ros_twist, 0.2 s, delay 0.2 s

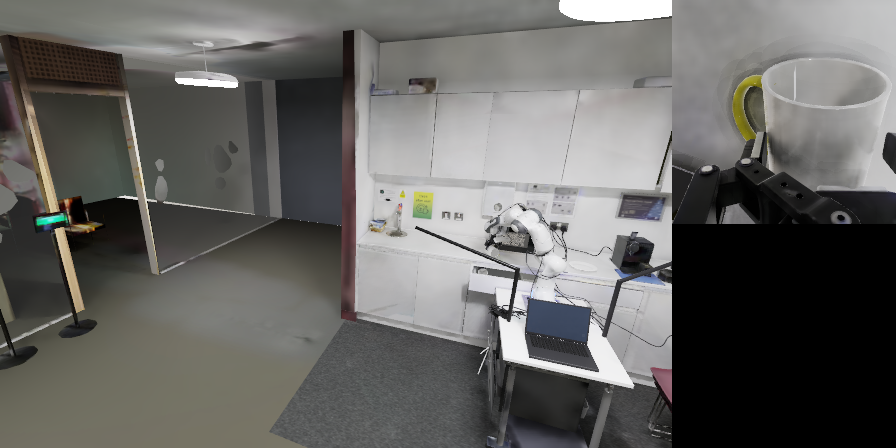R 473 344 52, 19 10 -98, -50 87 -1, 88. Camera -2589 581 1160, 88 36 -30, 37 -93 0

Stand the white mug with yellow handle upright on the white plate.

twist: {linear: {x: 0.001, y: 0.002, z: -0.032}, angular: {x: 0.00, y: 0.00, z: 0.00}}
gripper: {position: 0.088}
